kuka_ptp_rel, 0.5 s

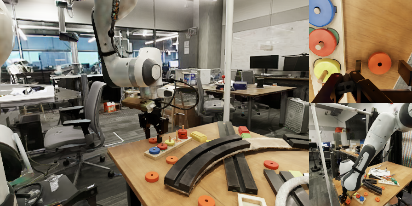R joints 24 27 2 -126 -3 154 22, 504 242 13, 0 0 -100, -12 99 0, 57. Camera 68 -301 305, 62 76 -21, 77 -64 -2

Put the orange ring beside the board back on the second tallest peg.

PTP_REL {A1 0.28, A2 0.09, A3 -0.19, A4 0.27, A5 -0.15, A6 -0.48, A7 0.57}
GRIP(17.1)
